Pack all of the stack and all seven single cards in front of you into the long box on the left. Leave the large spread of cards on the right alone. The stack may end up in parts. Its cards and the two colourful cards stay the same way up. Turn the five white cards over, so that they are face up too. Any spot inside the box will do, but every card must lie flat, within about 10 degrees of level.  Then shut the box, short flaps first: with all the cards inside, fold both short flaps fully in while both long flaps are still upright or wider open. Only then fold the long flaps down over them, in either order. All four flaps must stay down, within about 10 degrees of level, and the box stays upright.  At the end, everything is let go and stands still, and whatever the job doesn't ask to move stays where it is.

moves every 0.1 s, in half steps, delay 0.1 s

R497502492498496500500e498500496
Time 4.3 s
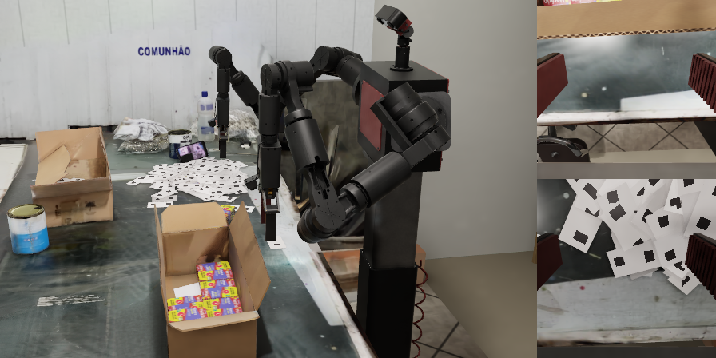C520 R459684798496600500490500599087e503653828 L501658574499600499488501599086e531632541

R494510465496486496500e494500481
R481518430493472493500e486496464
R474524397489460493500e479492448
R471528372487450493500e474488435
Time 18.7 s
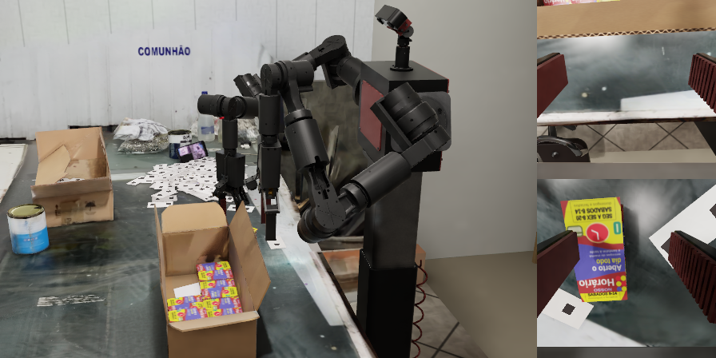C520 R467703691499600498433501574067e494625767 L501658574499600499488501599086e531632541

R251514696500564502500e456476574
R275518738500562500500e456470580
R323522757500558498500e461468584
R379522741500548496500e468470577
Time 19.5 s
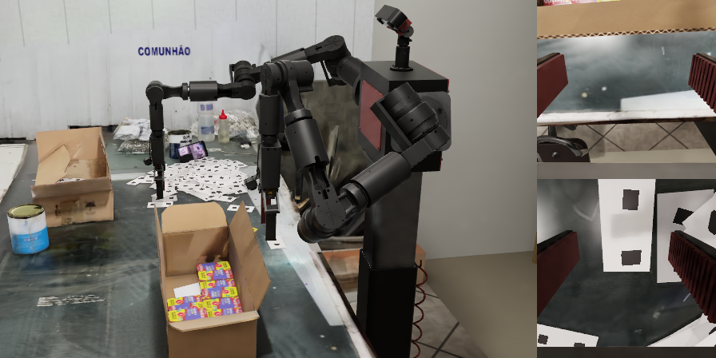C520 R405710768500600500491500600067e482616792 L501658574499600499488501599086e531632541

hold
hold
hold
L497500510e495500506
L488502535502494498500e482500520
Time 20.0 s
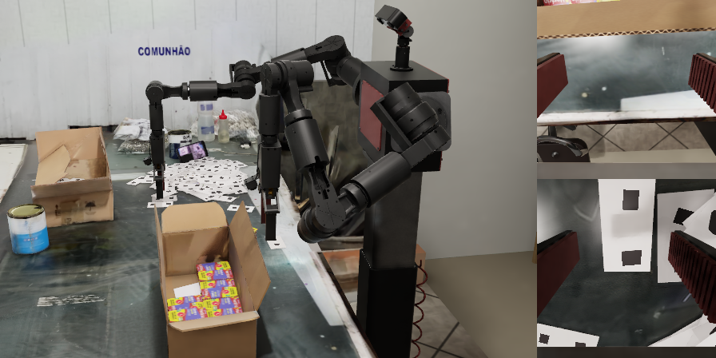C520 R405710767500600500491500600067e482615792 L501658574499600499488501599086e530632542

L477502566504488496500e464500541
L470500595506486497500e450496559
L468496617504482498500e440490574
L470492632502482498500e437482588
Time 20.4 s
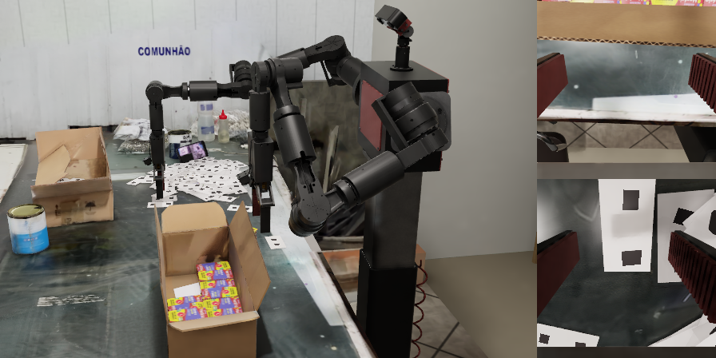C520 R405710767500600500491500600067e482615792 L496658592501600502474498597086e522630553

L476486636500482498500e438474594
L482482633498482500500e444468597
L488480621496484502500e452464592
L493480604496486504500e464464581
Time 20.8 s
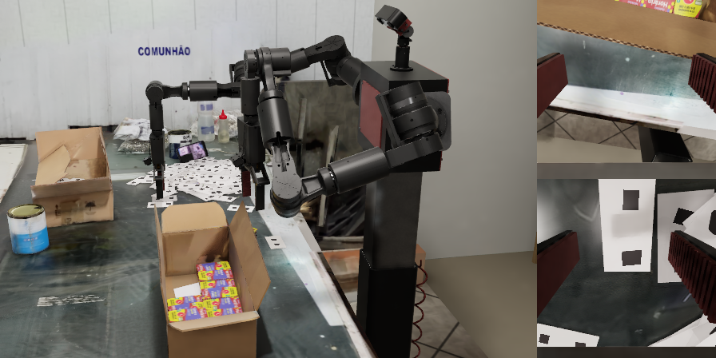C520 R405710767500600500491500600067e482615792 L491655619501600501459499591086e511625570

L498484576496488504500e476470562
L499490546498494502500e486480539
L500496518e494492516
hold
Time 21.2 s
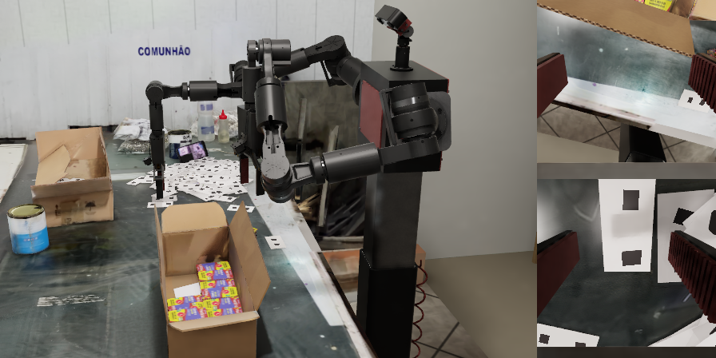C520 R405710767500600500491500600067e482615792 L491653630499600499454500589086e506621580

hold
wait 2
L498508516500498498500e499502510
L494534560503492494500e499508530
L489568611503482490500e498516556
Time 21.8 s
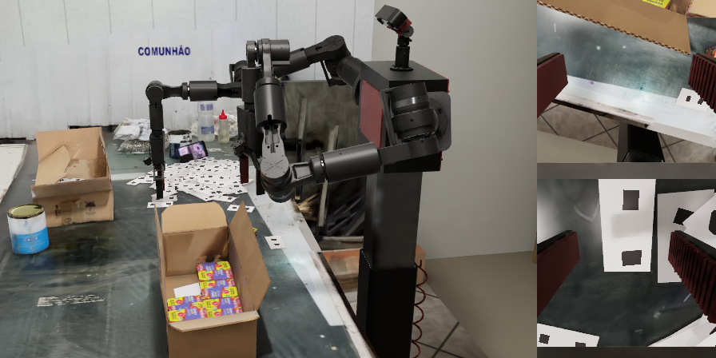C520 R405710767500600500491500600067e482615792 L491655633501600500453500588086e506621582

L483602647503476488500e502524581
L479628663501472490500e508528595
L478644659496472496500e514528602
L477646642494476503500e520526601
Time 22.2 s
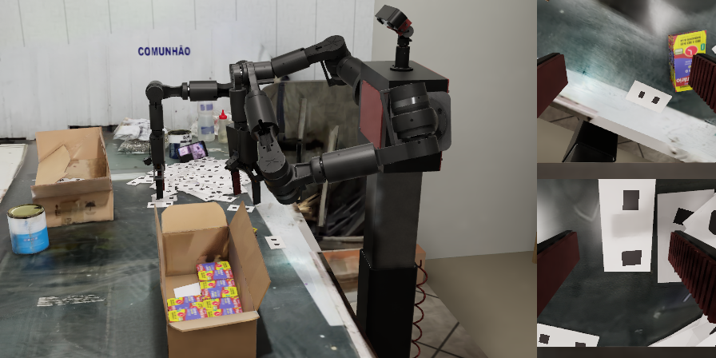C520 R405710767500600500491500600067e482615792 L486677664506600503437502577086e507625598

L476632614495480510500e525524589
L480602582495486512500e523520569
L487562547497492508500e516510544
L498526520e506504519
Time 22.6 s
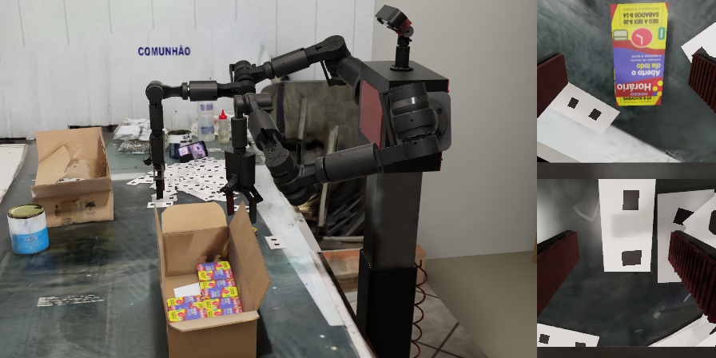C520 R405710767500600500491500600067e482615792 L481701686500600500427500568086e511630614

L500506502
hold
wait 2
L496530502e506510503
L492584501500496500500e516532502
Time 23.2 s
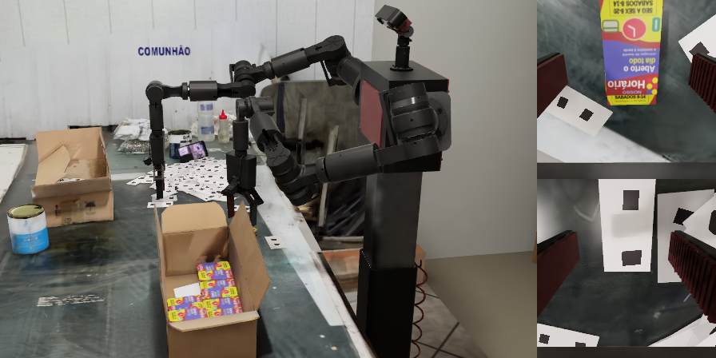C520 R405710767500600500491500600067e482615792 L481704687500600500426499567086e512631616

L494596495e520536500
L500552496e512520501
L500514496
hold
